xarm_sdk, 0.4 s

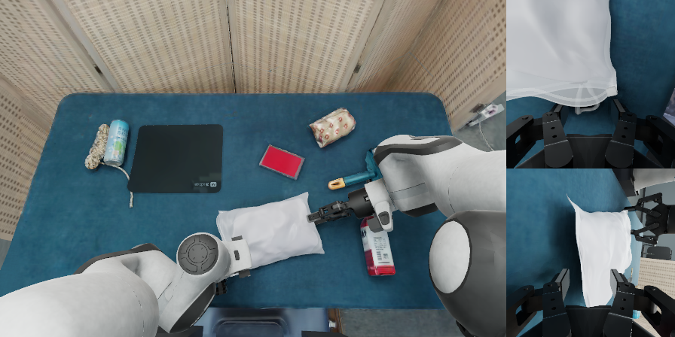R 392 -170 52, -24 84 -48, -11 47 88, 49. L 250 93 23, 0 0 -100, -96 -27 1, 51. Camera 199 -6 854, 39 2 -92, 4 -100 -1
right.set_servo_cartesian([392.2, -169.5, 52.2, 118.8, -1.4, -164.8])
right.set_gripper_position(486)
left.set_servo_cartesian([250.0, 92.9, 22.7, 179.7, 0.0, -74.3])
left.set_gripper_position(510)

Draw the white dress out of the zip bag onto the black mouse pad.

right.set_servo_cartesian([388.1, -168.8, 48.3, 120.0, -0.2, -164.3])
right.set_gripper_position(488)
left.set_servo_cartesian([252.6, 97.1, 21.7, 179.6, 0.1, -74.6])
